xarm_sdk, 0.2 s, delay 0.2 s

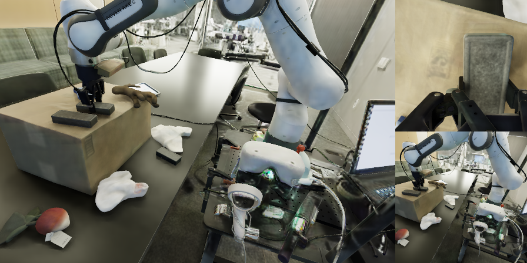R 700 119 283, -2 -4 -100, -24 97 -4, 51. Camera 175 671 644, 17 -84 -52, -95 -29 14
arm.set_servo_cartesian([700.3, 119.5, 283.2, -177.9, -1.9, -166.4])
arm.set_gripper_position(486)

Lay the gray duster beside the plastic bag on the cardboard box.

arm.set_servo_cartesian([710.3, 126.7, 279.3, -180.3, -0.2, -165.4])
arm.set_gripper_position(164)
